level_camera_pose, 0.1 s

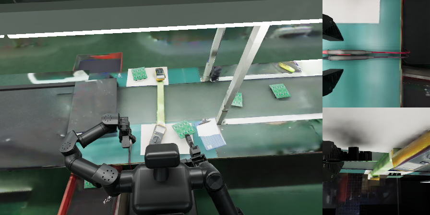R 171 1236 570, -26 26 93, -7 -97 25, 3. L -250 1251 532, -1 100 3, -100 -1 -7, 54. Camera 1319, -1 83 55, 100 1 0
R543809393474526593493403525003 L438813383499600503400499493054

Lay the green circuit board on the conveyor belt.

R543810407477521595496402521000 L438813383499600503400499493055
